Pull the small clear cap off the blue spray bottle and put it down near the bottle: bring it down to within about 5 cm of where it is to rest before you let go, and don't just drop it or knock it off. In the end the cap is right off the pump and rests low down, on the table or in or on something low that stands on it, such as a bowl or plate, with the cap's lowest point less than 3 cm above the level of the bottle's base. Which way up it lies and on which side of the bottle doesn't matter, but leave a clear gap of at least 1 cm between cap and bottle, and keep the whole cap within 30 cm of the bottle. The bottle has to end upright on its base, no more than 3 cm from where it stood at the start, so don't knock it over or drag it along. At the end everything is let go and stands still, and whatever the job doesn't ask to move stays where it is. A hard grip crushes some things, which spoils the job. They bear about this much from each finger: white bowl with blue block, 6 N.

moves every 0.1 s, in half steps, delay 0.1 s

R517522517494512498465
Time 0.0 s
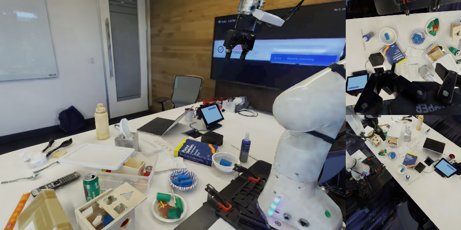C521 R564518445487599509417494444088e619466328

R533544533490524496465
R561580562486534495468
R582606585484540493479
R594624598484542493489
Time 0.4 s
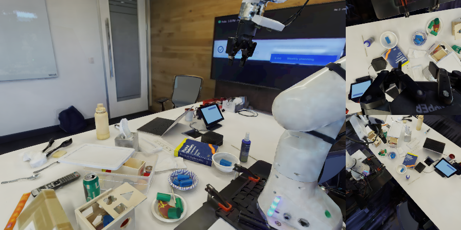C521 R568524449487599505412491453059e617463332

R598632604482544491500
R598634604482544491500
R596632604482544489500
R594630606482544489500
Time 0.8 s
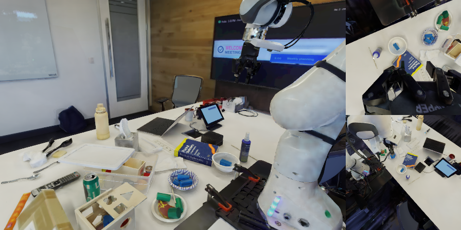C521 R582544461490599498404489473052e609457345

R591628608482544491500
R587630611482544491500
R587636611482544491500
R587642609482542489500
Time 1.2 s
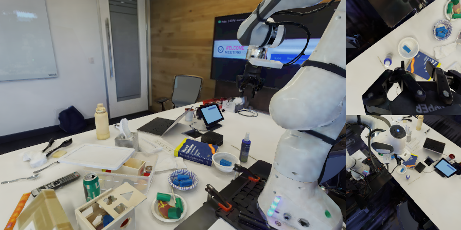C521 R595564473491599490401491495052e599455367

R586646607482542489500
R582654603482540489500
R580660599482538491500
R568654585484530491500
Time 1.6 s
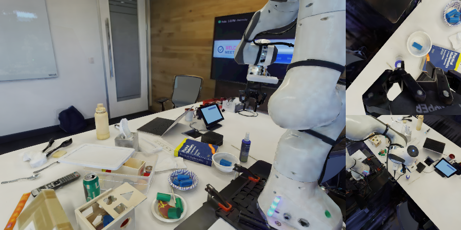C521 R606585484491598483402495519052e588461392

R553648574488524493500
R532620559494514496500
R518594545498506498500
R509552536
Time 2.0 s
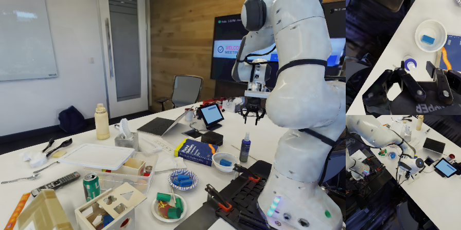C521 R614606491493597476405501532052e583474413

R505520528
R501500524
R501494522504500504500
R499494518504500504500
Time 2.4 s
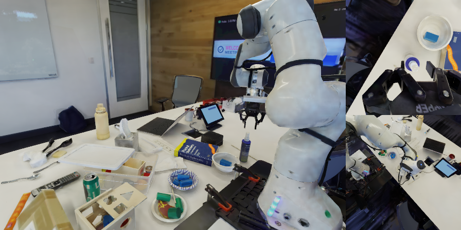C521 R614612493494597475405503532052e582478417

R499496516
R498498512
R500498506
hold
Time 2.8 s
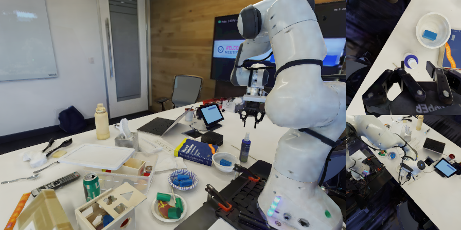C521 R614611495493597477405501532052e582478417

hold
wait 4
R500520504
R502538508
R504556510
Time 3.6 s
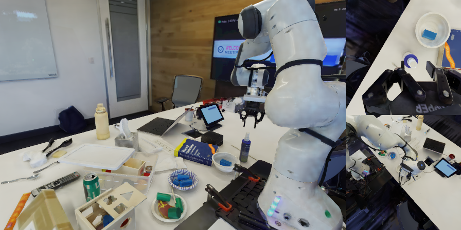C521 R614611495492597477405500532052e583479418

R509568514
R509566514
R509560514
R506544512
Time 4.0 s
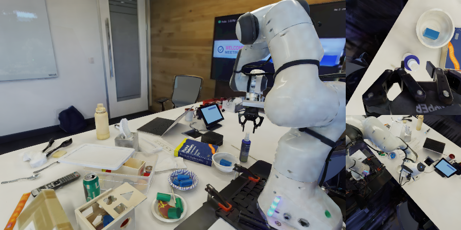C521 R614620495492597476405500532052e583483422

R506532512
R504516510
R504508510
R504502508
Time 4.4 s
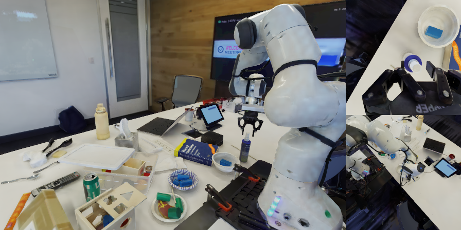C521 R614625496492597476405500532052e582486424

R504502508
R504502506
R504502506
R502502504
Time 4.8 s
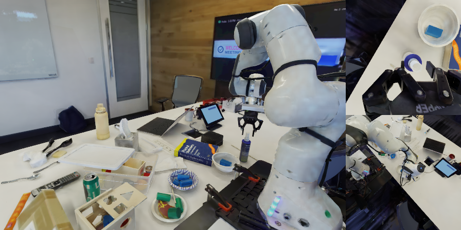C521 R615624496492597476405500532052e583487425

R502502502
hold
hold
hold
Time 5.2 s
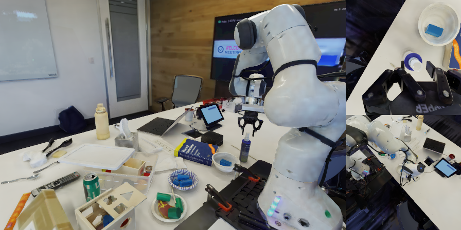C521 R615625497493597477405500532052e583487425

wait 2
R500500500500500500460
R500500500500500500460
R500500500500500500460
R500500500500500500462
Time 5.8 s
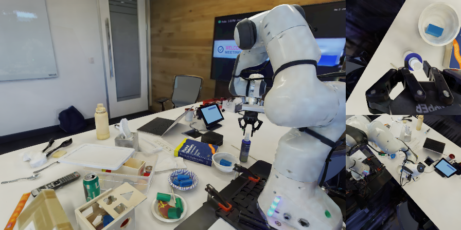C521 R615625497493597477405500532033e583487425

R500500500500500500472
R500500500500500500478
R500500500500500500478
R500500500500500500478
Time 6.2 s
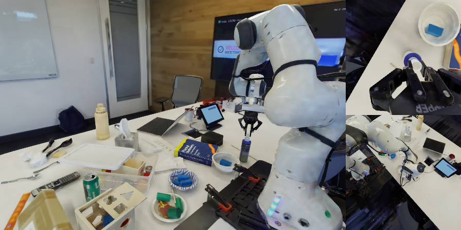C521 R615625497493597477405500532022e583487425

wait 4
R500490500
R500480500
R500464500
R500450498
R500430496
R500416490
R497428486
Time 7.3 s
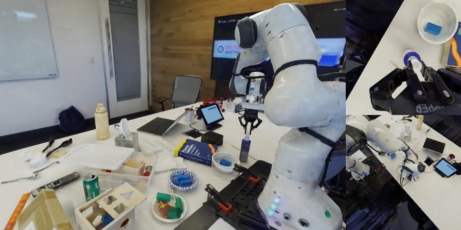C521 R615621499492597479405499532022e583485424

R497446482
R495466478
R497480476494500496490
R497484474494500496490
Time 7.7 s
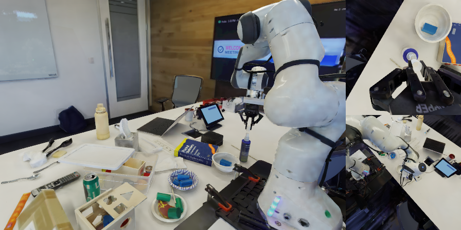C521 R615615500491597480405498532022e584482421

R497486478494502496490
R495486484
R496490490
R498494494
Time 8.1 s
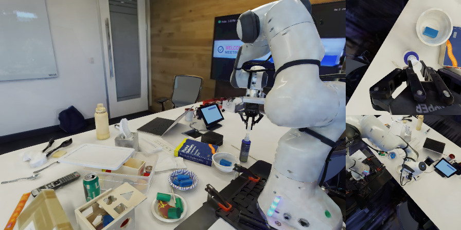C521 R615614497493597477405501532022e583481420

hold
hold
hold
R502502504
